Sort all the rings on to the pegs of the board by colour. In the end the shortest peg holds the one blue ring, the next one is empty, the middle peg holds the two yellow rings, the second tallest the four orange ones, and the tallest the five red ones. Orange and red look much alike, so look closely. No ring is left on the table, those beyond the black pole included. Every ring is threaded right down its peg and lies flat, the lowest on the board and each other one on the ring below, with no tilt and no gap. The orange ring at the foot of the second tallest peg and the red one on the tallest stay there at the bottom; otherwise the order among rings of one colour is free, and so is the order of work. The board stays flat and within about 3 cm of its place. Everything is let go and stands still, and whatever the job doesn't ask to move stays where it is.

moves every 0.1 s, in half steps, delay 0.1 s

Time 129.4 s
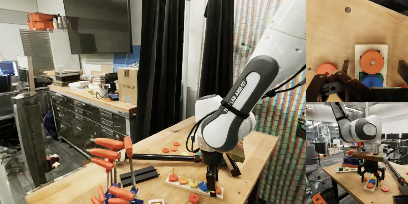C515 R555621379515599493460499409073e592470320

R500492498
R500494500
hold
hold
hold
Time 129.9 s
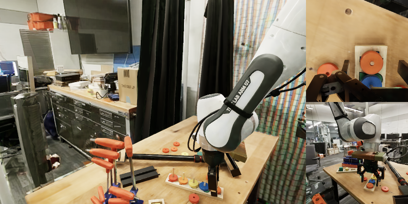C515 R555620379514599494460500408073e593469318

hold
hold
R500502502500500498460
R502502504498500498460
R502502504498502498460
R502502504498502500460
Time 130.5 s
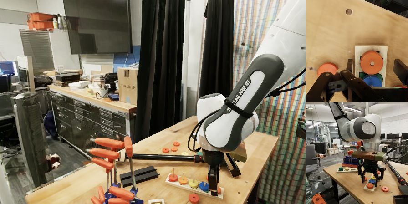C515 R555620379514599494460500408058e593469318

R500502502498502500460
R500502502498500500460
R498496502498500500463
R498488502498500498465
R498476502498502498465
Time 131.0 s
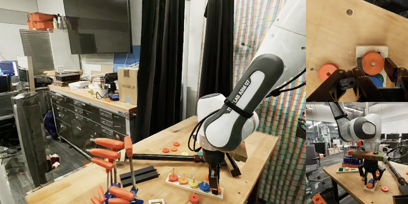C515 R556620379514599494460500408035e593469318

R500464502498502498465
R494448504500502500490
R488434505502500502490
R469432512506500504490
R451434516507500507490
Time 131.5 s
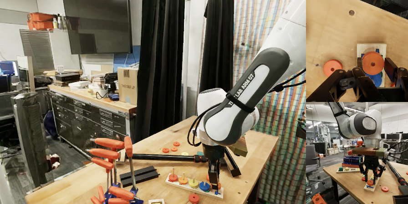C515 R555614381513599495460501408035e596468314

R432448519509500509490
R420464520511502511490
R414478521511504513490
R408490525513506513490
R403500528511506513490
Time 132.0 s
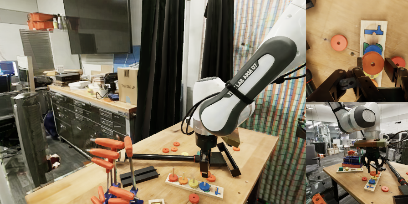C515 R546606385508600504462506408035e598468310

R401508532509506513490
R411514529505506508490
R422518526504506506490
R438520519502506504490
R451522514500506504490
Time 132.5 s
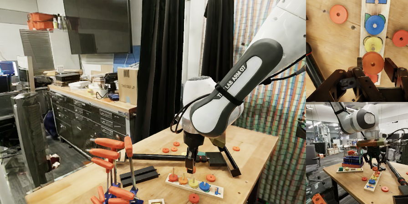C515 R534605390502600510462510408035e594468314

R463522509500506502490
R472520504500506502490
R474516502500506502490
R476512500
R476508500
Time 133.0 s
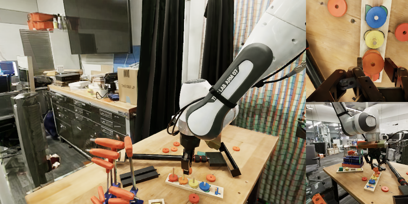C515 R531608391501600510461510408035e591469317

R476508500
R476506500
R480508500
R486506501
R494504502
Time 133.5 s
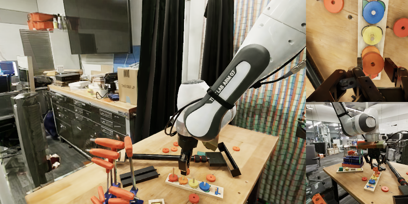C515 R529608391501600510459509409035e590470318

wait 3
R504498500
R504498500
R504498500
R504498500
R504498500
R504498500
R504498500
R502502502
R502508502
R502508502
R502510502
R502510502
R502512502
R502510502
R500510502
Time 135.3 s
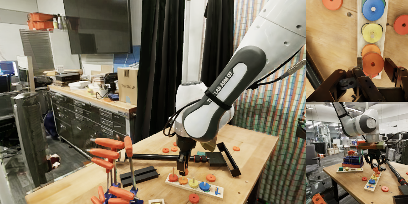C515 R528609392501600510459509409035e589470319

R500510504
R498510504
R500510504
R500510506
R500510506
R500514506
R500514504
R500514504
R500514504
R500514504
R500514504
R500514504
R500514504
R500514502
R500514502
R500512502
R500512502
R500512502
R500512502
R500502500
R500492500
R502490498
R504488498
R504488498
R504488498
R504488498
R504488498
R504488498
R504488496
R504490496
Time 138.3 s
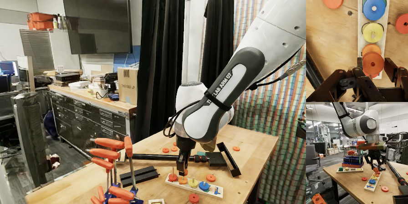C515 R527609392500599510459510409035e588470320

R504492496
R502496496
hold
hold
hold
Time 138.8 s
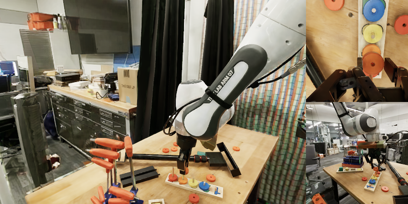C515 R528608392501599510459510409035e589470319

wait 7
R500506500
R498510500
R498510502
R498510502
R496510504
R496508506
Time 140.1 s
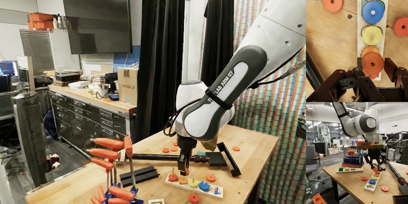C515 R529609391502600509459509409035e589470319

R494508505
R493506507
R491506509
R491506509
R491508511
R491508511
R491510511
R489512511
R489510511
R489508513
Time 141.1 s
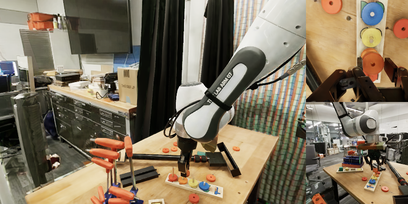C515 R529610391502600509459509409035e588470320

R489508513
R489508513
R489508513
R491508511
R493508509
R495508508
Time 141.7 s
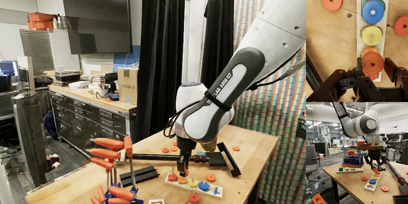C515 R528610392501600510459509409035e588470320

R498508506
R500508504
R502508502
R502508500
R502508498
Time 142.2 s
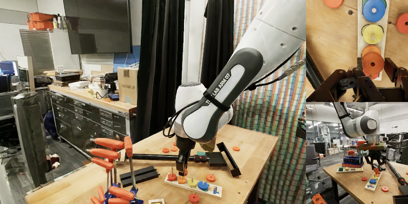C515 R527610393500599510459509409035e587470321

R504508498
hold
R502492500
R504492500
R504492500
R500492498492500499490
R498494496484498501490
R499496492480498496490
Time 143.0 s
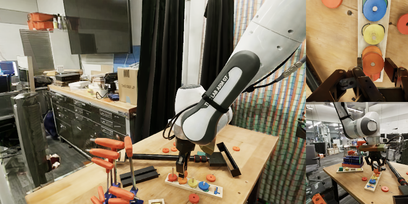C515 R527612392500600509459508409035e586471322

R499500490478498494490
R499506490481500488490
R499510492485500487490
R498514494489500489490
R498516494493500491490
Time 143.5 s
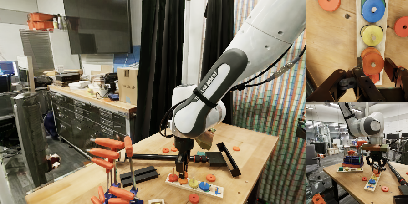C515 R528613392504600499459501409035e584472325

R500518494495500494490
R500516494496500496490
R498508494
R498502496
R498500496498500498514
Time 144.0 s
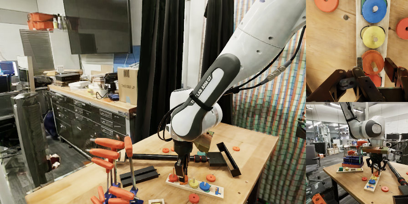C515 R528617392507600497459500409035e582473328

R498498496498500498509
R498498496498500498521
R498496496498500498516
R498488496498500498510
R498480496
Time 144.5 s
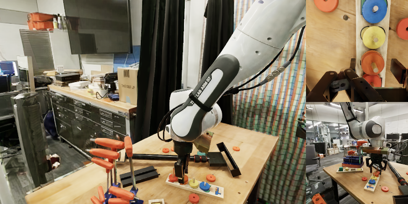C515 R528617392507600497459500409055e581474328

R507476493
R515472487
R532472481498498496510
R546472476498498496510
R569476465498498494517
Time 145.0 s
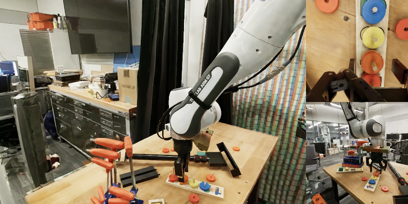C515 R529616392508600495459499409061e582473327

R590482457499498492508
R596494454499498492507
R592502455499498492500
R571510462
R550514472
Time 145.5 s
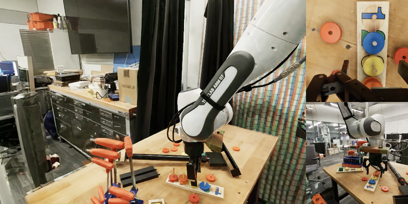C515 R541617387514599493459500409074e586471324

R530514482
R517512489
R510508495
R508508497
R508506499
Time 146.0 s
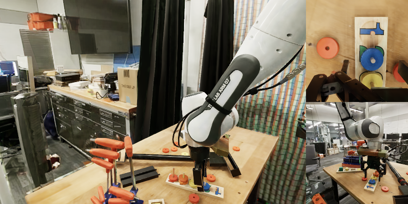C515 R545619384516598492460499408074e587471324

R508504499
R508502499
R508502501
R506500498
R506498498
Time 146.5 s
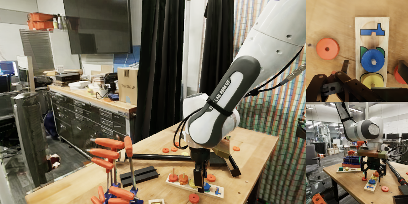C515 R545620384515599493460500408074e587471324

R502496498
R502494498
R500492498
R500492500
R500494500
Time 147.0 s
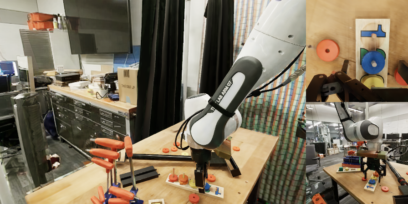C515 R546620384514599494460500408074e587471324

hold
hold
hold
hold
R504502498498500498460
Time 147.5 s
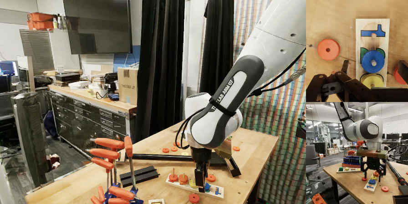C515 R546620384514599495460501408074e588471323

R506502500498500498460
R506502500498500498460
R504502500498500498460
R502502500498500498460
R502502498498500498460
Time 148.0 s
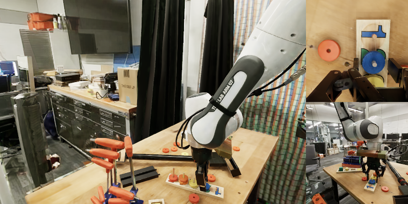C515 R546620384514599494460501408041e588471323

R502494498498500500463
R502488498498500500465
R502478498498500500465
R500468500500500500465
R502454498
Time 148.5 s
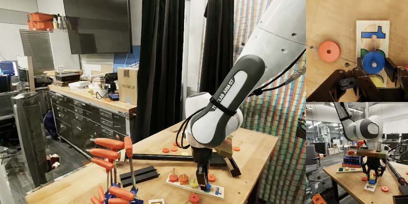C515 R547619384514599494461500408035e589470322

R504444496
R519452489509500507490
R534462481517500511490
R546480472525500516490
R551494470531500519490
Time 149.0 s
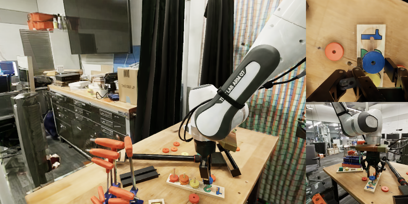C515 R549612383513599498461503408035e594469315

R542506471529502518490
R530512476523504516490
R513512483515504511490
R502512494509504509490
R494508502507506507490
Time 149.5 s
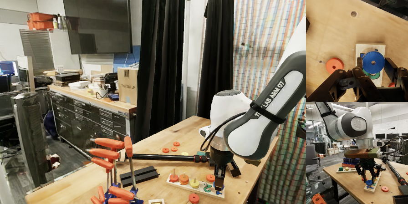C515 R557615379506599510463511408035e601468307

R492506505506506504490
R491504507504506504490
R490504505504506504490
R489504507504506504490
R490504505504506504490
R490504505504506504490
R490504505504504504490
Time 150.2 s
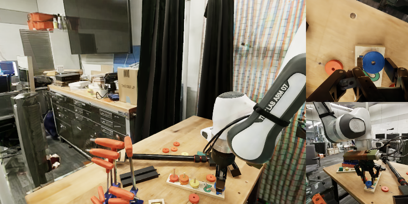C515 R558615378505599511462512408035e601468307

R492504505
R494504504
R496502502
hold
hold
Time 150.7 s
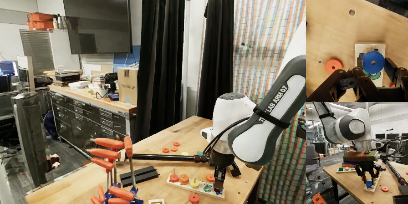C515 R556616379503599512460512409035e600468308

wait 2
R504500504
R505504508
R505504506
R504504506
R500504504
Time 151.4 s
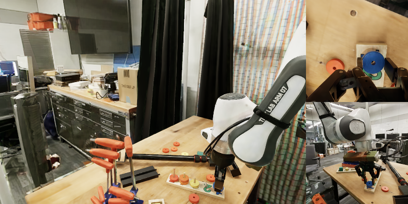C515 R557616379504599512460513409035e600468308

R500504502
R498504502
R498506502
R498504502
R498504504
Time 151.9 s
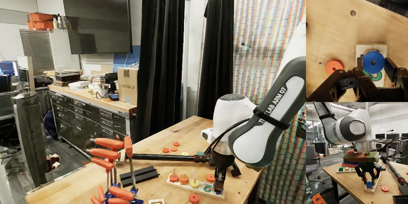C515 R557617379503599512461513409035e599468309

R498502504
R498502506
R497502508
R495502508
R495504508
R495504508
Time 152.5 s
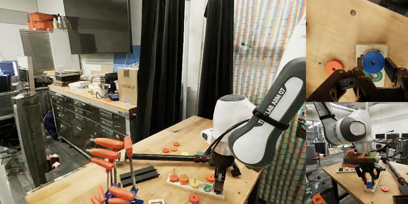C515 R557617379503599512461513409035e599468310

R498506506
R498508504
R498506504
R498504504
R498502504
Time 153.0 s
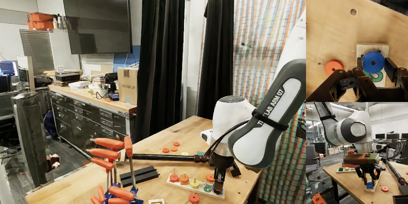C515 R557618380503599512461513409035e598468311

R498502504
R498502504
hold
hold
hold
